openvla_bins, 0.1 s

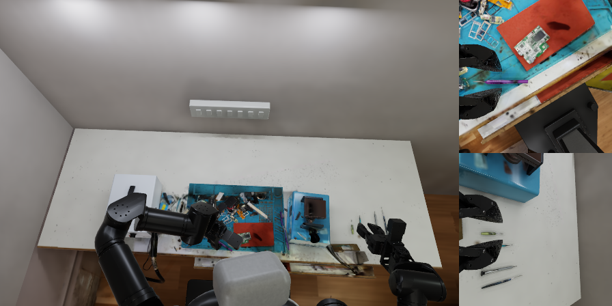R 546 291 1209, -1 -28 96, 100 6 2, 31. L -34 387 1299, 17 56 81, -55 74 -39, 29. Camera 1353, -1 -45 -90

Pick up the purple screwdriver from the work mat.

128 128 128 128 128 128 88 128 129 128 128 128 127 46
